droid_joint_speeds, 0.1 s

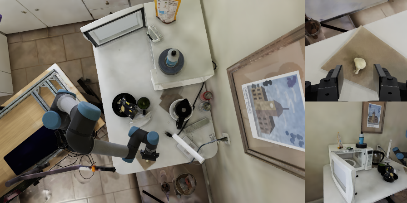R joints -216 -49 98 -148 -127 74, 531 -405 69, -25 -56 -79, -92 40 0, 35. Camera 629 -106 1525, 1 6 -100, 97 -22 0

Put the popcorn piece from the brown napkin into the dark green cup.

[-0.11, 0.11, 0.01, -0.20, 0.02, -0.14, 0.59]
